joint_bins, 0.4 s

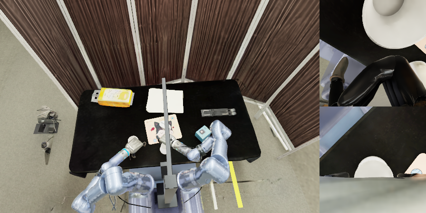R joints 59 -97 1 -114 -34 65 -67, 271 -19 73, -25 24 -94, 69 72 -1, 74, tips -21 81 131, -33 141 142, -31 78 86, -48 80 77, -59 83 58. L joints 17 -100 -54 -108 77 -16 82, 248 166 72, -23 -26 -94, 73 -68 0, 91, tips 12 77 133, 25 158 140, 27 83 82, 38 88 64, 54 84 56. Camera -151 17 1374, 50 -1 -87, -7 -100 -2

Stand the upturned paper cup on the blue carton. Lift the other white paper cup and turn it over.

128 128 128 128 128 128 128 186 128 128 128 128 128 128 128 128 128 128 128 128 128 128 128 99 181 142 97 154 168 52 247 128 128 128 128 128 128 128 128 128 128 128 128 128 128 128
